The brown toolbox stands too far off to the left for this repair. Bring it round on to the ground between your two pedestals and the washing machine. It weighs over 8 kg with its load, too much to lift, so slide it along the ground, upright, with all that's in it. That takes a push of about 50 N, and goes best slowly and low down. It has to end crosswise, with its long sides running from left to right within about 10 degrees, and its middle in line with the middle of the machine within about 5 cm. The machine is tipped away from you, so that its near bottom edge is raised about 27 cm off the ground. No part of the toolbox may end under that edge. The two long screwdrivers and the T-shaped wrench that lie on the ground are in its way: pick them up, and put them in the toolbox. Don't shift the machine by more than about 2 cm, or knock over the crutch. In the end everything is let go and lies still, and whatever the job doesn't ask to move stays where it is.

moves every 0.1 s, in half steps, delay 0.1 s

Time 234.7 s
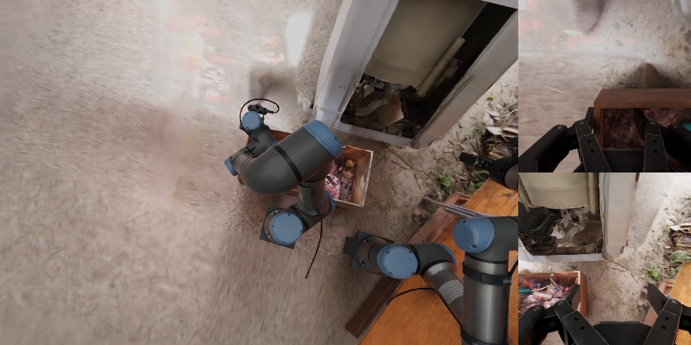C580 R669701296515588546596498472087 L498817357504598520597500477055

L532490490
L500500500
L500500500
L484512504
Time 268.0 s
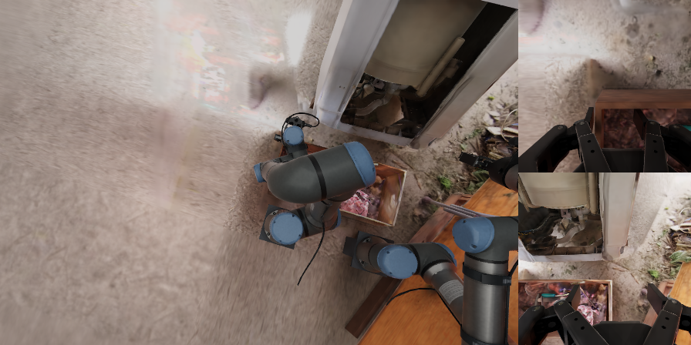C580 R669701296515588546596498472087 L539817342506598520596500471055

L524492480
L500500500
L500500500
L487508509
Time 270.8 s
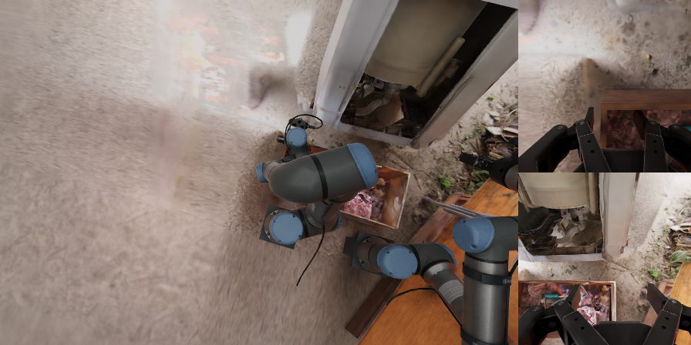C580 R669701296515588546596498472087 L541817341505598520596501471054

L527492485
L526492480
L524492480
L500500500500500500500
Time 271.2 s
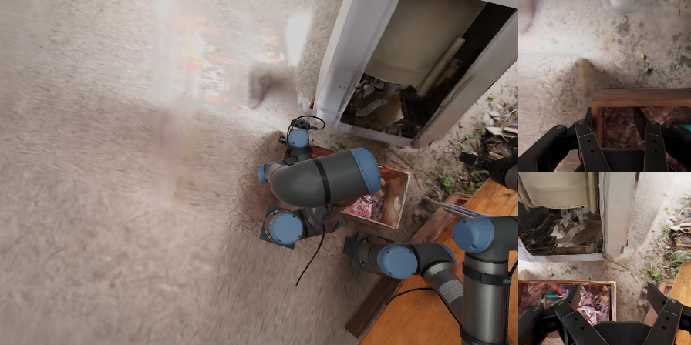C580 R669701296515588546596498472087 L543816340506598520595500470055

L500500500
hold
L495504503
hold
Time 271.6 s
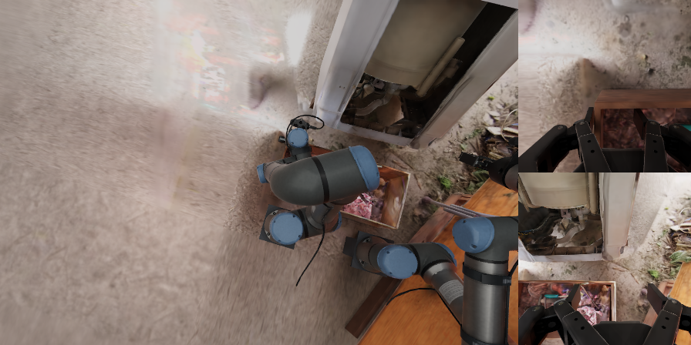C580 R669701296515588546596498472087 L543816340506598520595500470055

L510498492
L518496486
L526492480
L529492477
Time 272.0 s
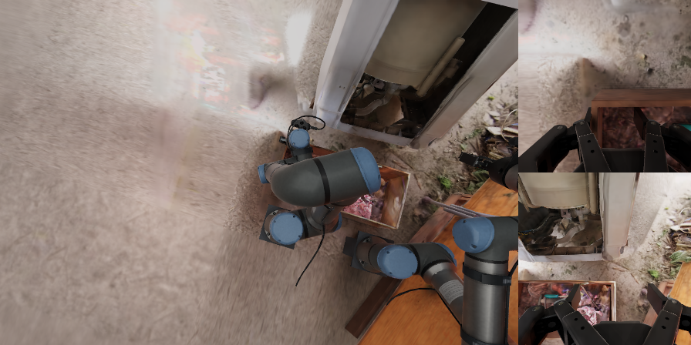C580 R669701296515588546596498472087 L543816340506598520596501470055

L500500500
L500500500500500500500
L485508508
L489508509
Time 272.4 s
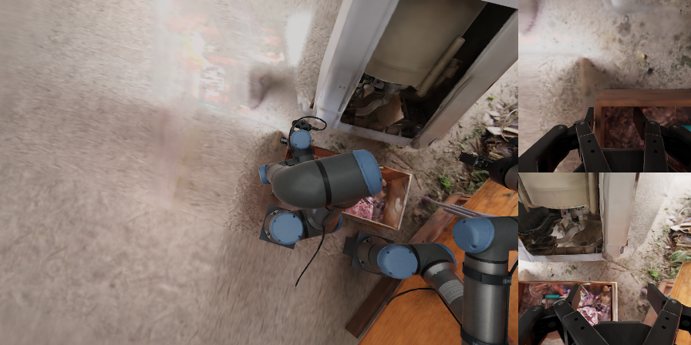C580 R669701296515588546596498472087 L544816339505598521596502471054

L495502505
L511500497
L521502491499502498500
L526498482
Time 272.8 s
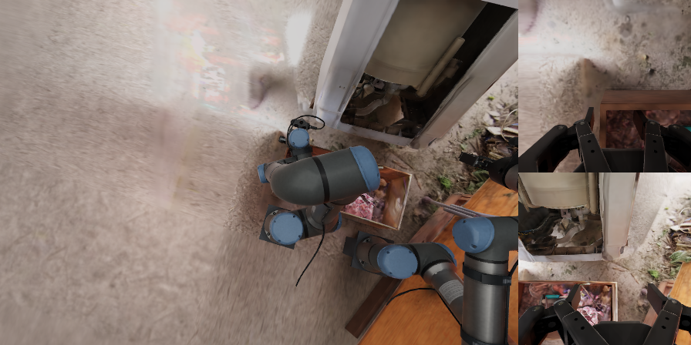C580 R669701296515588546596498472087 L544816340505598520596501470054

L524494482
L525490478
L500500500
L500500500
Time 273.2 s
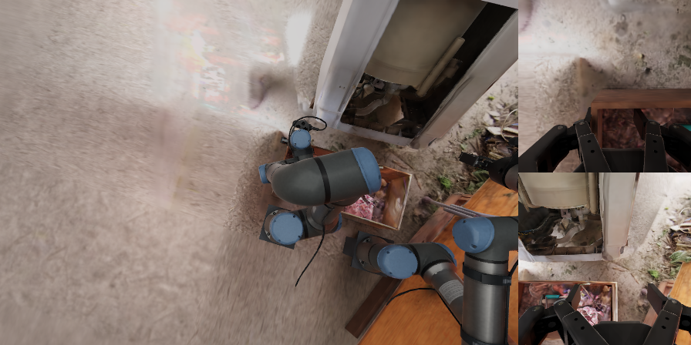C580 R669701296515588546596498472087 L545817339506598520595500470055

L489510509
L494508507
hold
hold
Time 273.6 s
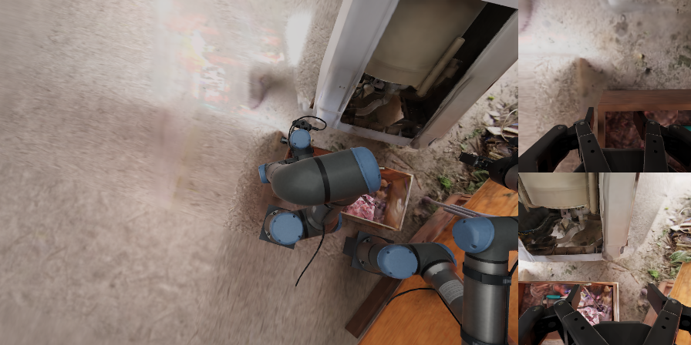C580 R669701296515588546596498472087 L545817339506598520595500470054

L508498492
L516498486
L522494479
L522492481
L500500500
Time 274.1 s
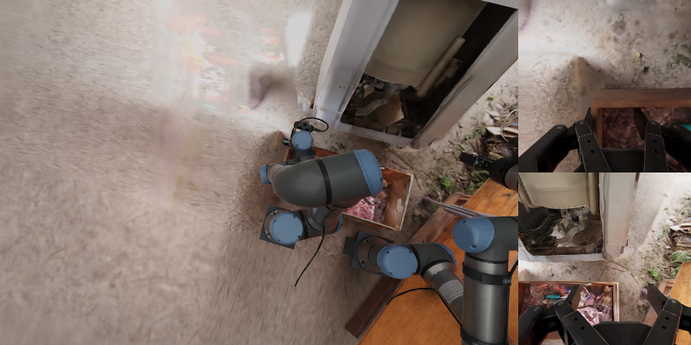C580 R669701296515588546596498472087 L546817338506598520595501470055

L500500500
hold
hold
hold
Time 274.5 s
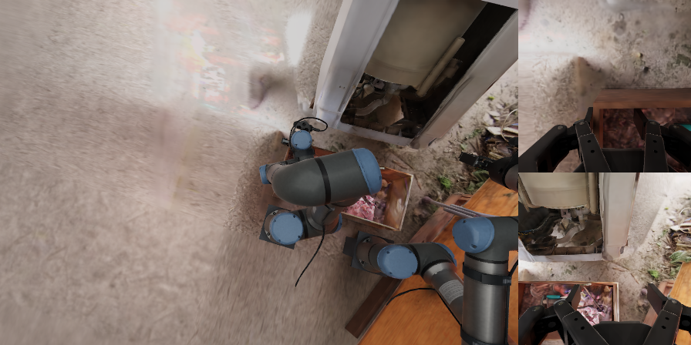C580 R669701296515588546596498472087 L546817338506598520595500470055

L508496494
L518492486500498500500
L524490480
L500500500
L500500500
